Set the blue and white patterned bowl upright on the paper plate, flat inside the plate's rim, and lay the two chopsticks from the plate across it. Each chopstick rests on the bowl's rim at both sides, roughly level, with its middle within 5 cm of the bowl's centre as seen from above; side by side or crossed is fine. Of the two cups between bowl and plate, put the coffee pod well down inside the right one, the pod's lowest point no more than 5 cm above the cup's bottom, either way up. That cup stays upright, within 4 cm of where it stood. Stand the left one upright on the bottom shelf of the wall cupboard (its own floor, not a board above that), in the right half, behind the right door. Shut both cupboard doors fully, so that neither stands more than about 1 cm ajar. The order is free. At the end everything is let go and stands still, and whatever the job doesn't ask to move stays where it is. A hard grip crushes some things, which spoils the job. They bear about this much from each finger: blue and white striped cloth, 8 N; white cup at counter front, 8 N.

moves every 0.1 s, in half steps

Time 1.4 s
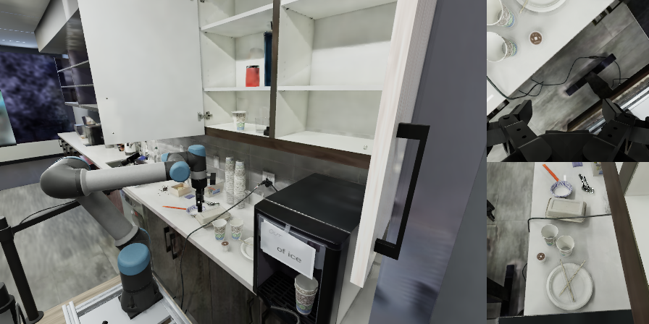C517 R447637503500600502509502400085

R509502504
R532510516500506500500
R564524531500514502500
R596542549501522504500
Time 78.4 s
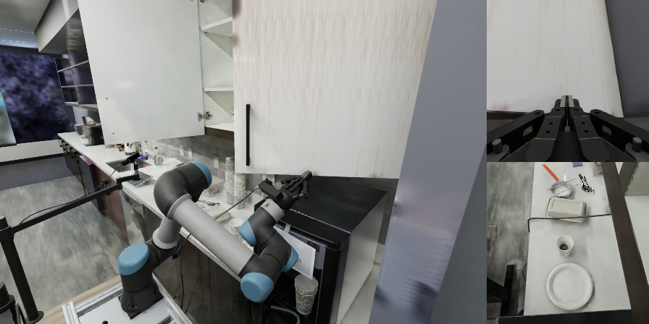C517 R558569441573447544552501415001

R497492542490500512499
R497492544490500512499
R497492542492500512499
R497492542492500512499
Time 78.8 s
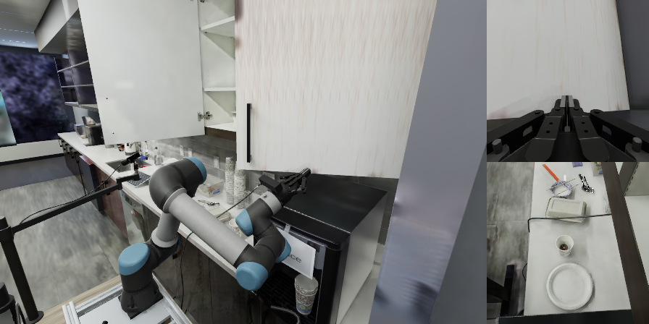C517 R559568446577455545551501414001

R497492542492500512499
R497492544490500510499
R497492542490500510499
R497492542490502512499
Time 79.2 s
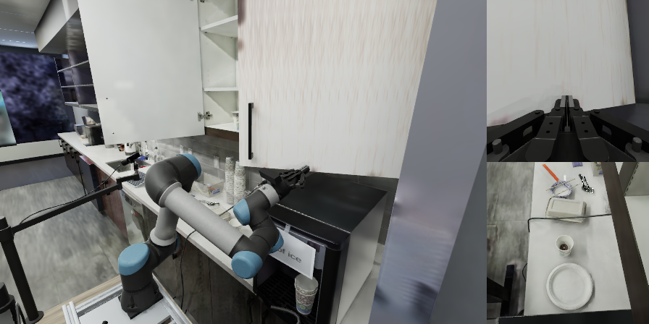C517 R559568452581464547550501413001

R496492540492502512499
R497492542492500510499
R499490541492500510499
R499490541492498510499
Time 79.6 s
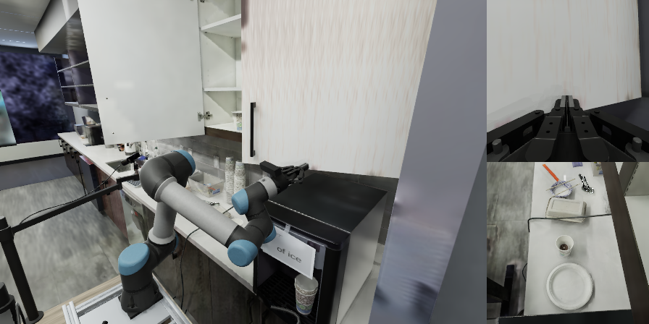C517 R560567458584473547549501413001

R499490541492500510499
R499492541492498510499
R499492541494500510499
R496490540494498510499
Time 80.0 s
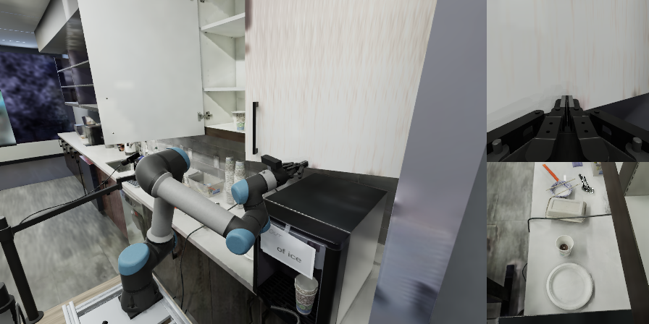C517 R561567464586480548549501413001

R496488540494498510499
R497488542494498510499
R497490542493500508499
R497488542493500508499
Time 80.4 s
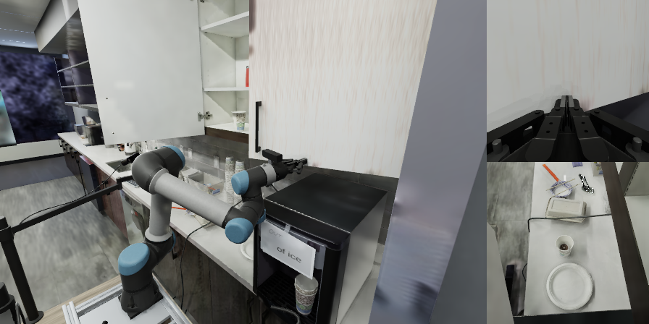C517 R561566469587488548549501413001

R496488540493498508499
R497488542494498510499
R496488538493498508499
R496486538495498505499
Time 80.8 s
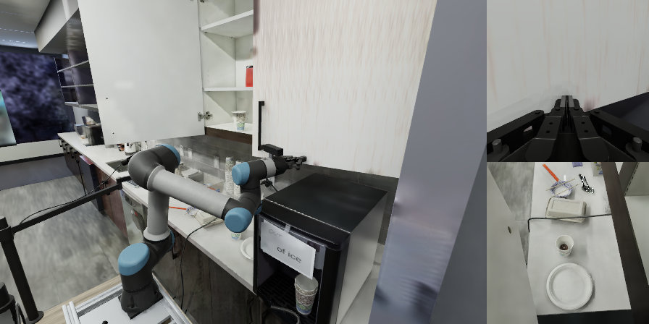C517 R562565475587495549549501413001

R498486537
R501486541498498500499
R501486541
R501488541496496501499
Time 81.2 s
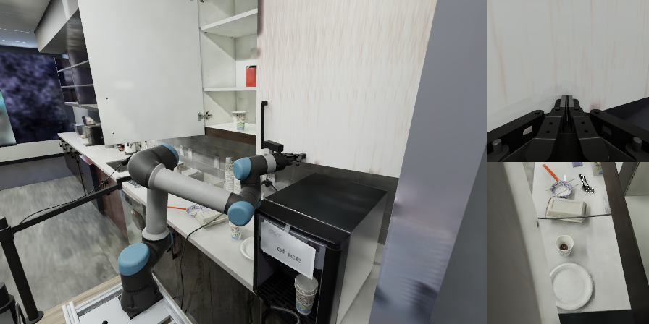C517 R563563481587497549549501413001

R502488538
R502490538497496503499
R504492536
R501492535
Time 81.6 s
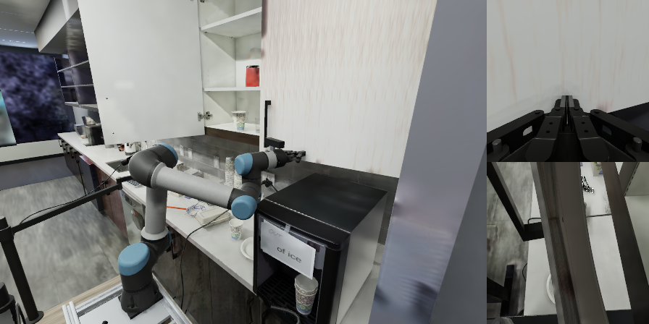C517 R564562486586499550550501414001

R503492532500496500499
R503492532
R504494530498494500499
R502494528
